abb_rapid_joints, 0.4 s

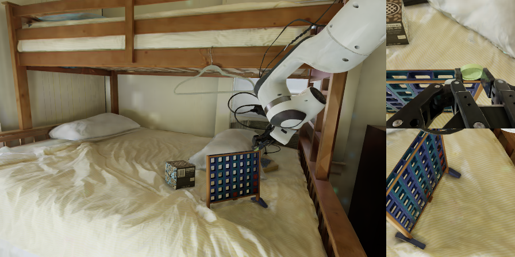R joints 34 22 -48 -120 109 176 89, 638 -231 357, 67 -26 -69, -35 -94 0, 30. Camera 193 593 609, 70 -68 -20, -69 -72 4
MoveAbsJ [34.0,22.2,-47.7,-119.6,109.4,176.0,89.2], vmax, fine, tool0;
g_MoveTo 29.7;

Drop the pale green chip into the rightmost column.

MoveAbsJ [34.4,23.8,-48.4,-118.5,110.9,175.4,88.2], vmax, fine, tool0;
g_MoveTo 0.3;
